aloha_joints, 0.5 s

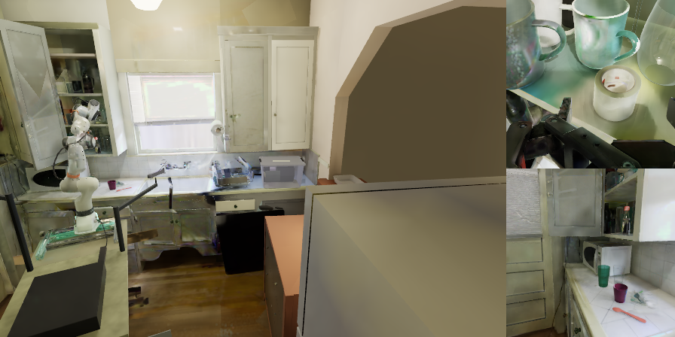R joints -10 12 1 -63 29 132 148, 773 -58 721, 86 22 -46, 24 -97 0, 90. Camera -2258 -447 1061, 88 -37 -31, -39 -92 0
[-0.171, 0.213, 0.014, -1.108, 0.499, 2.309, 2.577, 1.00]

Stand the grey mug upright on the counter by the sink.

[-0.086, 0.144, 0.048, -1.165, 0.395, 2.306, 2.688, 1.00]
